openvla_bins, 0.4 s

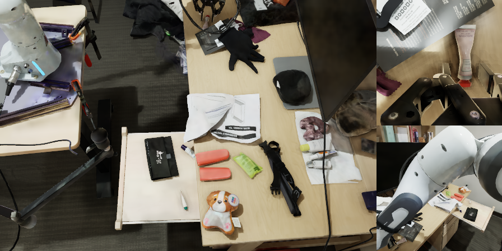R 85 -472 1429, -3 64 77, -98 -17 10, 42. Camera 1071, -1 -46 -89

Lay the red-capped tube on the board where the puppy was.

128 128 128 128 127 127 0
